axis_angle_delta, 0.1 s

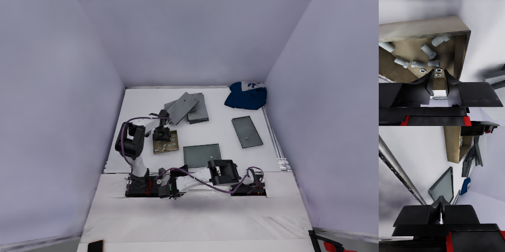R 81 63 50, 83 3 -56, 56 -10 82, 0. L 283 178 18, -1 0 -100, 100 4 -1, 28. Camera -167 40 969, 50 -1 -87, -1 -100 0

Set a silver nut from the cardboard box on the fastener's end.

left position: 0.0 0.0 -0.3; rotation: 0.59 0.81 0.01 0.8; gripper: 0.0
